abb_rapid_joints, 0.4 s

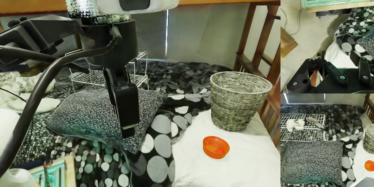R joints -9 -48 -11 -138 -7 93 -11, 284 -128 443, 3 -1 -100, 9 100 0, 67. Camera 230 -347 621, 33 81 -49, 92 -40 -4
MoveAbsJ [-8.8,-48.2,-10.6,-138.2,-7.4,93.4,-11.1], vmax, fine, tool0;
g_MoveTo 67.4;

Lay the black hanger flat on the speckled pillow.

MoveAbsJ [-2.6,-49.7,-7.8,-139.2,-2.4,94.3,-13.9], vmax, fine, tool0;
g_MoveTo 58.1;
